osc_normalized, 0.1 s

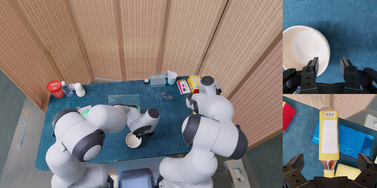R 504 -517 214, 17 -34 -93, -89 -46 0, 85. L 286 -56 97, -5 17 -98, 11 -98 -17, 36. Camera -126 -22 1228, 57 -2 -82, -2 -100 2

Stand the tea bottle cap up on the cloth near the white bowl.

[0.004, -0.009, -0.038, 0.000, 0.000, 0.000, -1.00, 0.018, 0.079, 0.049, 0.004, 0.003, 0.000, 0.16]
